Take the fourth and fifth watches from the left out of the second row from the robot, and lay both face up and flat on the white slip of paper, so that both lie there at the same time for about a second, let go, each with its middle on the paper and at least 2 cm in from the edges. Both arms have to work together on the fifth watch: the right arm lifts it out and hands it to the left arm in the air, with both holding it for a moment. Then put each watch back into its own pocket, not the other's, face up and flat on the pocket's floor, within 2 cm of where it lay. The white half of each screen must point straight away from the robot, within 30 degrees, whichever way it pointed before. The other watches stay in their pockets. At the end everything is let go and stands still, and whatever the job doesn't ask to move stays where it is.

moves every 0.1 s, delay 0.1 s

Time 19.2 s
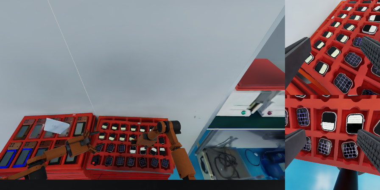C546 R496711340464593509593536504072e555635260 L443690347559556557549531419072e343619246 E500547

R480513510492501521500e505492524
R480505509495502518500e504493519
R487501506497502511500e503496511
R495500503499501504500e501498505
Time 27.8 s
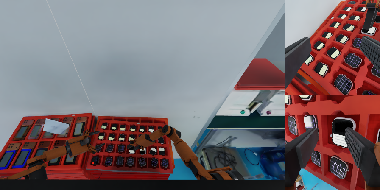C546 R484725345438579503579562497042e565633276 L443690347559556557549531419072e343619245 E500547

hold
R500499500
R500496499
R501497499
R502498499
R503499500
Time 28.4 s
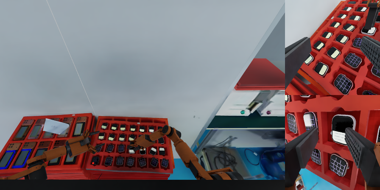C546 R484725344439579502579561497042e565634275 L443690347559556557549531419072e343619245 E500547

R503501500
R503502500
R502501500e506502502
Re506502502
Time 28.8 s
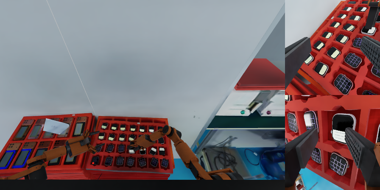C546 R484725343439579502579562497042e565634275 L443690347559556557549531419072e343619245 E500547

hold
hold
hold
R501500502
R502501503
